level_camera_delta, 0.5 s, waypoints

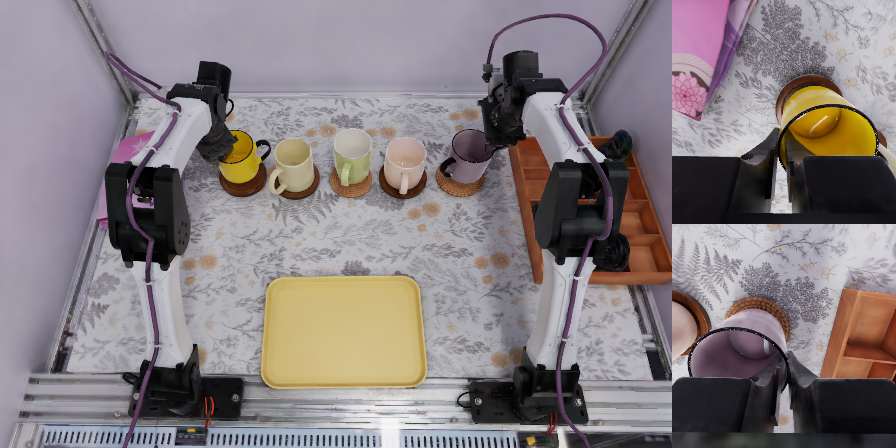R 314 852 694, -6 88 47, 99 0 11, 6. L -273 851 669, -29 88 37, 78 -1 63, 6. Camera 954, -2 86 51, 100 2 0

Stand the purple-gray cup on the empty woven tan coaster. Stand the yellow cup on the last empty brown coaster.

R499520502497499499494 L501519500497499500494
